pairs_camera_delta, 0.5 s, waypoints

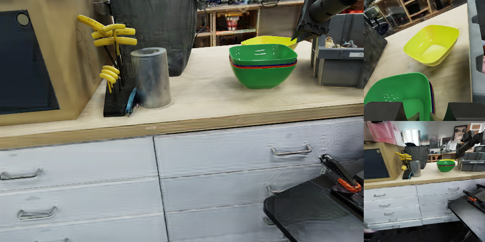R 345 -248 751, -8 -1 100, 96 27 8, 15. Camera 316, -7 -87 -48

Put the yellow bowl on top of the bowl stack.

position x=-27 y=-37 z=+55 rotation rx=+1.0 ry=-6.9 rz=-20.6 grip=+19
